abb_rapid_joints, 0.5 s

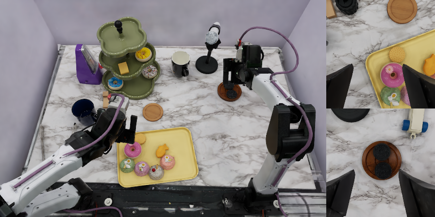R joints 3 104 79 -19 1 -1, 480 -275 125, 71 4 -70, 6 -100 0, 74. L joints -41 54 38 -26 -21 -19, 238 169 134, 75 -17 -63, -22 -98 1, 84. Camera -165 16 955, 51 0 -86, 1 -100 0
T_ROB_R: MoveAbsJ [3.4,104.3,79.0,-19.2,0.7,-0.6], vmax, fine, tool0;
T_ROB_R: g_MoveTo 74.2;
T_ROB_L: MoveAbsJ [-40.6,53.8,37.7,-25.9,-21.0,-19.0], vmax, fine, tool0;
T_ROB_L: g_MoveTo 83.6;

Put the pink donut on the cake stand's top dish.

T_ROB_R: MoveAbsJ [3.5,103.5,79.5,-20.8,1.2,-0.1], vmax, fine, tool0;
T_ROB_R: g_MoveTo 74.6;
T_ROB_L: MoveAbsJ [-52.6,58.0,31.9,-23.9,-29.8,-31.0], vmax, fine, tool0;
T_ROB_L: g_MoveTo 84.7;
